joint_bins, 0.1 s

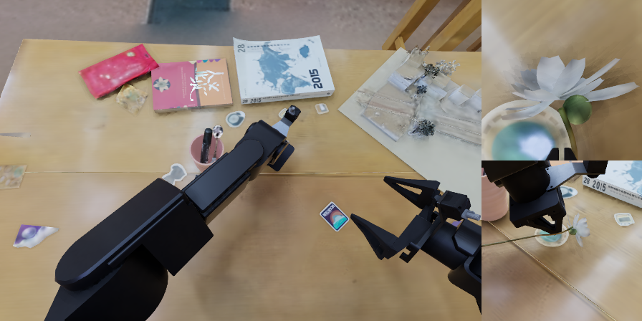R joints 2 28 8 -118 -36 19 46, 378 -150 198, 69 59 -42, 65 -76 -1, 98. L joints 50 -9 -69 59 50 5 -61, 539 1 41, 25 -21 -94, -65 -76 0, 2. Camera 303 104 617, 35 -4 -94, -4 -100 3

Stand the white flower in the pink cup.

128 128 128 128 128 128 128 255 124 119 131 152 118 147 132 1
